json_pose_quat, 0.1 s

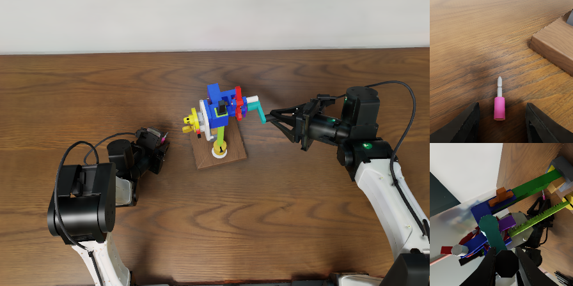R 389 -108 249, 46 82 -35, -47 -11 -87, 16. L 427 191 13, 75 -43 -50, -50 -87 0, 40. Camera 50 42 932, 38 -1 -93, -3 -100 0
{"right": {"position": [0.389, -0.108, 0.249], "rotation": [0.569, -0.742, 0.351, -0.042], "gripper": 0.016}, "left": {"position": [0.427, 0.191, 0.013], "rotation": [0.130, 0.835, -0.223, 0.485], "gripper": 0.040}}

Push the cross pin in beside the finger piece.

{"right": {"position": [0.388, -0.106, 0.248], "rotation": [0.569, -0.744, 0.349, -0.040], "gripper": 0.000}, "left": {"position": [0.431, 0.192, 0.013], "rotation": [0.128, 0.837, -0.221, 0.485], "gripper": 0.039}}
